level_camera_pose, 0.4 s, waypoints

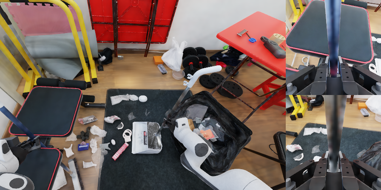R 263 813 411, -25 62 75, 95 2 30, 17. L -405 653 196, -7 69 72, 97 -10 20, 17. Camera 1197, 10 80 59, 99 -12 0
R566703353475562575595502530017 L399663299493569572597490520017

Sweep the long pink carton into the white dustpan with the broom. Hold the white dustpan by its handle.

R564699352476562575595501530000 L401657305493569572597490520000
